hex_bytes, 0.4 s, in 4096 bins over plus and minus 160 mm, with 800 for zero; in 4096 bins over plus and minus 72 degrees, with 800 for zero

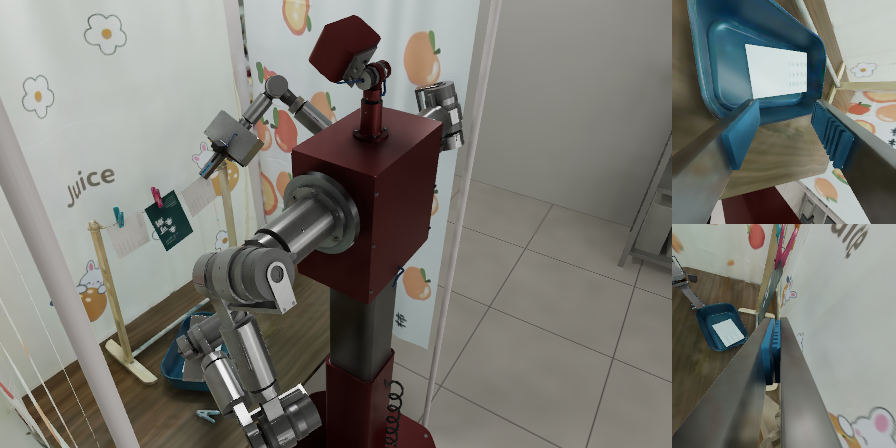R -356 683 1209, -63 63 -45, -75 -34 57, 1. L -331 1003 871, -12 75 65, 7 -65 76, 46. Camera 1142, 0 58 82, 100 0 0

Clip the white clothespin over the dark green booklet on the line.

800800800800800800FFF73B70A7AB889872A4F5F5
